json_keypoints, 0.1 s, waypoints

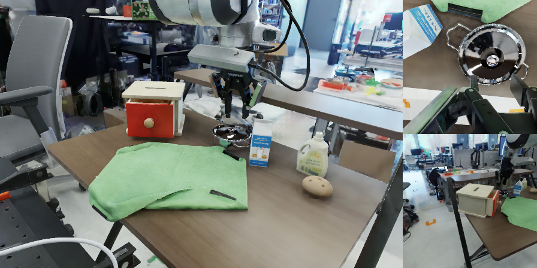R 769 48 84, 17 3 -99, -17 99 0, 46. Camera 245 -346 311, 65 64 -41, 71 -70 4
{"arm": {"points": [748.5, 44.3, 202.6, 774.3, 15.1, 84.4, 762.9, 80.0, 84.3]}}

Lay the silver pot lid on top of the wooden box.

{"arm": {"points": [736.5, 46.6, 164.9, 762.4, 17.3, 46.8, 751.3, 82.1, 46.6]}}
